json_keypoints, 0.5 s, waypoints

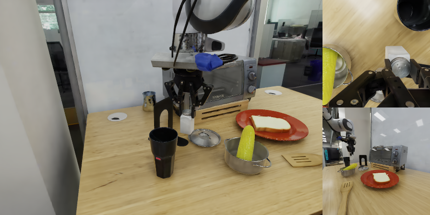R 622 126 165, -2 2 -100, 95 33 -1, 33. Camera 308 528 407, 66 -63 -41, -70 -72 -3
{"arm": {"points": [624.2, 123.2, 284.7, 596.6, 117.5, 165.1, 646.6, 134.7, 164.4]}}

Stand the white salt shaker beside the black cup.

{"arm": {"points": [631.3, 124.1, 222.0, 622.2, 120.6, 102.0, 641.1, 127.2, 102.0]}}
